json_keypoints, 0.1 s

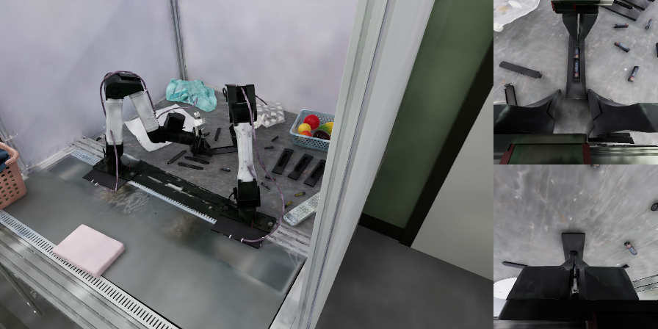R 353 -84 29, 10 -14 -98, -79 -61 1, 0. L 279 22 18, 58 -72 -38, -78 -63 0, 61. Camera -712 -644 902, 70 33 -64, 43 -90 0
{"right": {"points": [341.3, -67.4, 146.8, 361.3, -78.3, 28.5, 345.4, -90.5, 28.7]}, "left": {"points": [209.7, 108.7, 64.0, 247.4, -3.3, 18.4, 310.8, 47.6, 18.3]}}

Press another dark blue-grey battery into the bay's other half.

{"right": {"points": [339.7, -69.0, 154.7, 361.2, -78.3, 36.6, 345.3, -90.5, 36.4]}, "left": {"points": [206.8, 111.8, 82.3, 244.4, -3.0, 43.7, 309.2, 47.1, 44.6]}}
